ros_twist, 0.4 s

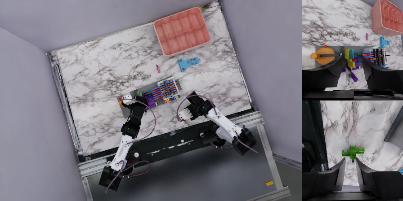R 168 -212 54, -8 25 -97, 98 22 -2, 32. L 335 97 147, 84 -19 -51, 2 -92 38, 57. Camera 228 49 1462, 5 -1 -100, -29 -96 0

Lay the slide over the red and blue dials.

right_twist: {linear: {x: 0.000, y: 0.000, z: 0.001}, angular: {x: 0.00, y: 0.00, z: 0.00}}
right_gripper: {position: 0.032}
left_twist: {linear: {x: 0.000, y: 0.000, z: 0.000}, angular: {x: 0.00, y: 0.00, z: 0.00}}
left_gripper: {position: 0.057}
